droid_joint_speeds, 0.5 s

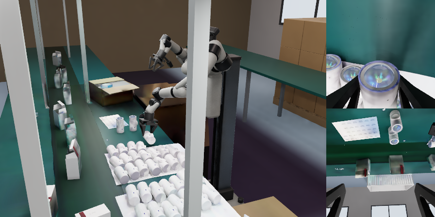R joints 48 78 111 -140 22 -67 -90, 281 -248 385, 58 2 -81, 0 100 3, 89. L joints -50 23 -79 -97 -7 73 -42, 420 71 68, 17 15 -97, -98 -6 -18, 48. Camera 905 1708 853, -32 -88 -34, -94 34 0

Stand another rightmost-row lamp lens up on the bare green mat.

[0.00, 0.00, 0.00, 0.00, 0.00, 0.00, 0.00, 0.01, 0.25, 0.29, 0.31, -0.39, 0.14, -0.24, 0.19, 0.62]
